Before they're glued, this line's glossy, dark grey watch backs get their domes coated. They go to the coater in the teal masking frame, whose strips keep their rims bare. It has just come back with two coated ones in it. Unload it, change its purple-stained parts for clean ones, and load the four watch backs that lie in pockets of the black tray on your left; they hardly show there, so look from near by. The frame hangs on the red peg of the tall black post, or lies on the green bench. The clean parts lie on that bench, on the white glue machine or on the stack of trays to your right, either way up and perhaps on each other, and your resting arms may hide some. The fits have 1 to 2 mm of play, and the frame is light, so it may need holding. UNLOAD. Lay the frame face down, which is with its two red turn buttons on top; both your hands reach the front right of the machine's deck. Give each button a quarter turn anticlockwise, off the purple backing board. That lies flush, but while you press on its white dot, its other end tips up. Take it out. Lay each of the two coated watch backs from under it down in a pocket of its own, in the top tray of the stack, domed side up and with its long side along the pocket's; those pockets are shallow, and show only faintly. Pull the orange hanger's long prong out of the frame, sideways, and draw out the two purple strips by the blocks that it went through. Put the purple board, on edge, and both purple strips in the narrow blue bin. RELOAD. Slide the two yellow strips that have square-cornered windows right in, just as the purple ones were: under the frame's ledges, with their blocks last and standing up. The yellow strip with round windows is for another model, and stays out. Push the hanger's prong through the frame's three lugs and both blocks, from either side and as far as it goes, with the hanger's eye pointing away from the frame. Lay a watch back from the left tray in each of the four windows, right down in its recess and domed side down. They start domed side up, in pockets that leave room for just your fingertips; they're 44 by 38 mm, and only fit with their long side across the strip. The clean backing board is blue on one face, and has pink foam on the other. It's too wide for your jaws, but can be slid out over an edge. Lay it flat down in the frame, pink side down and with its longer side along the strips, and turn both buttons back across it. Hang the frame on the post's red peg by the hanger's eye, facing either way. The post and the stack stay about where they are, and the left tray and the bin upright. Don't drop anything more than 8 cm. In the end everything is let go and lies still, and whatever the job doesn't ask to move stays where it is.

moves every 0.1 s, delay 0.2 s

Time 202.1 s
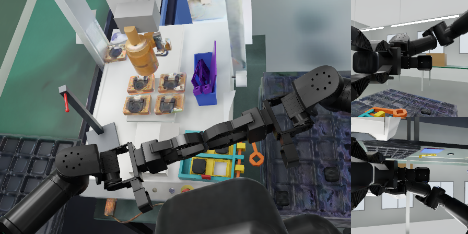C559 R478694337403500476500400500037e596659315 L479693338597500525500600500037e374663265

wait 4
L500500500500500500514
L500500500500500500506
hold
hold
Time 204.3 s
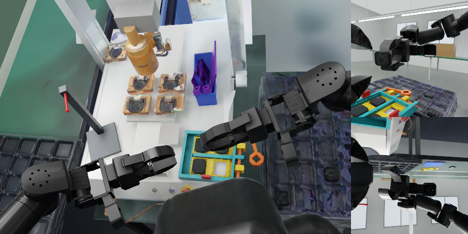C559 R479698337404519479481402500037e599656313 L457697330593513534490599488042e366655248

R503515495502505471490 L445513472487489511506
R503515494501505471490 L444513473488488512506
R503515494502505471490 L445512472488488512506
R502515493502505471490 L445513472487488511500
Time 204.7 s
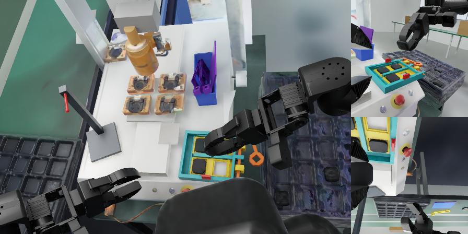C559 R481706337420559488440420503037e602650313 L434703318582537545477591467045e363645225

R502515493501505471490 L444512473487488511500
R502515494501505471490 L443512473487488512500e509471474
R502515494502505471490 L443513473487488512505e509469480
R502516494501505471490 L443517470486488512505
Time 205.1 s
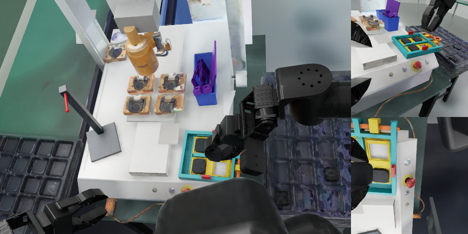C559 R484714336454589495411455509037e594649320 L410709307565558549470578446049e366637209

R502518495501504473490 L443516471487488512506
R503520498501504474490 L442514472487488512500
R503520500501503485490 L443513472487487512500
R500519501501501496490 L442514471487487512500
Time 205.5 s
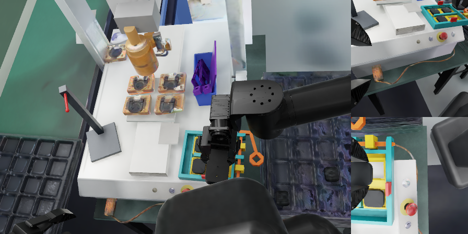C559 R485721333495600498401496516037e576649330 L386715295545578544469560426054e370627202

R502511501 L443514471487488512500e504484501
R501504500 L442513472487488512500e502485504
L443514470486488512511
L443514470487487512511
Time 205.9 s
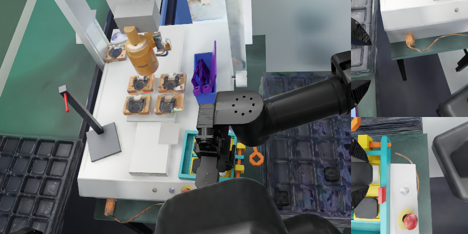C559 R486727333504600499402504518037e569650333 L362721283522591534475539412056e372621200

L443513471487488511508
Re499493501 L443513471487488511500
Re499492502 L446513473488488512500
L450512473488489511500
